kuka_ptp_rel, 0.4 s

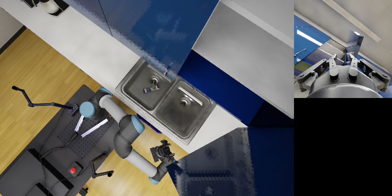R joints -275 -32 63 -298 -74 62, 151 -618 499, 26 -6 96, -52 -85 9, 45. Camera 172 -429 1480, 14 11 -98, 61 -79 0

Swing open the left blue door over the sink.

PTP_REL {A1 9.07, A2 -4.43, A3 7.69, A4 -10.50, A5 -2.95, A6 -20.84}
GRIP(45.0)
